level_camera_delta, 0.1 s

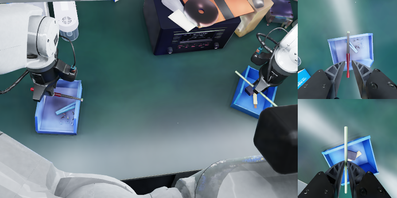R 457 776 385, 0 100 1, 70 0 72, 7. L -170 746 334, 0 100 -1, -16 -1 -99, 28. Camera 843, 12 91 39, 99 -13 0

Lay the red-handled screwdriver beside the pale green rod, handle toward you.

R499496499500500500493 L500502500500500500499
